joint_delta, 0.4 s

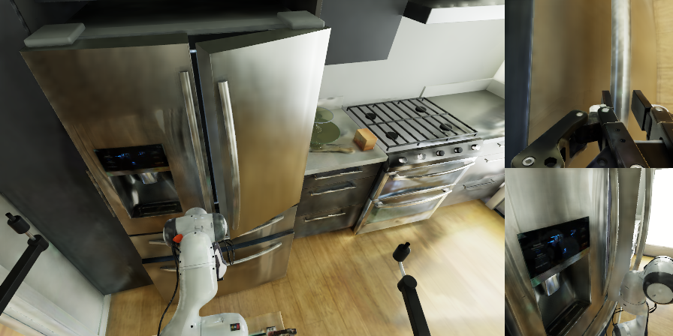R joints 0 60 4 -117 -138 142 50, 493 -14 -329, 50 -35 -79, -86 -7 -51, 26. Camera -228 -106 1097, 72 -12 -68, -16 -99 0

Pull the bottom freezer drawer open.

R495467496396511517496501
